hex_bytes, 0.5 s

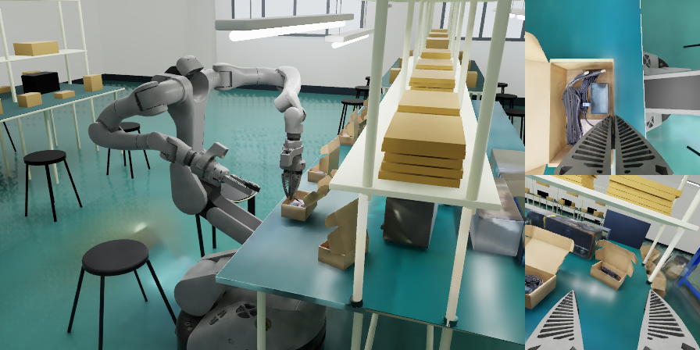R -32 612 1515, 88 36 -31, -21 -30 -93, 119. L 114 742 1772, -4 99 -10, -92 0 39, 2. Camera 814, 0 34 94, 100 0 0

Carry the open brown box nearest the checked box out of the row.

80080080080080080001DB837F086182D80666CFFF
